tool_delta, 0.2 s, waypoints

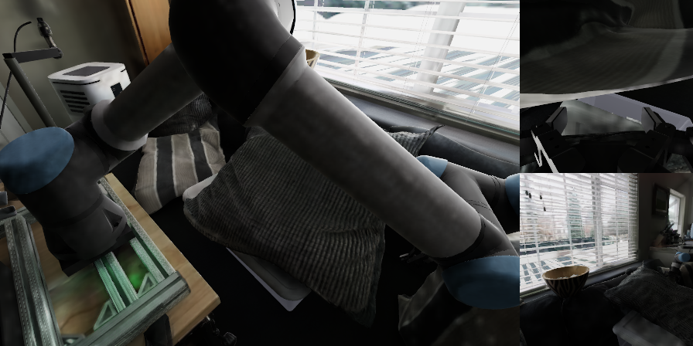R 341 529 379, -14 90 40, -57 26 -78, 85. Camera 781, -3 61 79, 100 5 0

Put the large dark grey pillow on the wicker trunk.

R486498512499493498501
